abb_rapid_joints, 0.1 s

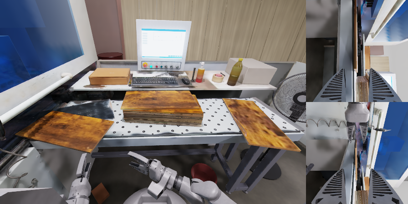R joints -89 -18 -29 -73 -95 33 -35, 173 128 18, 47 88 0, 1 -1 100, 75. L joints 124 20 11 -94 -119 -23 -41, 167 362 18, 97 23 -1, 2 -1 100, 70. Base. Camera -225 23 615, 85 -1 -52, -1 -100 0
T_ROB_R: MoveAbsJ [-88.6,-18.4,-29.0,-72.6,-94.8,33.1,-35.5], vmax, fine, tool0;
T_ROB_R: g_MoveTo 75.4;
T_ROB_L: MoveAbsJ [123.6,20.3,11.4,-94.4,-118.6,-22.9,-40.9], vmax, fine, tool0;
T_ROB_L: g_MoveTo 69.8;
Set_base [0.0,0.0,0.0];

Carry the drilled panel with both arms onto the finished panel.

T_ROB_R: MoveAbsJ [-88.1,-18.0,-29.3,-71.6,-95.1,32.9,-36.0], vmax, fine, tool0;
T_ROB_R: g_MoveTo 74.9;
T_ROB_L: MoveAbsJ [123.2,20.2,11.4,-93.3,-118.9,-22.4,-41.6], vmax, fine, tool0;
T_ROB_L: g_MoveTo 71.0;
Set_base [0.0,0.1,0.0];
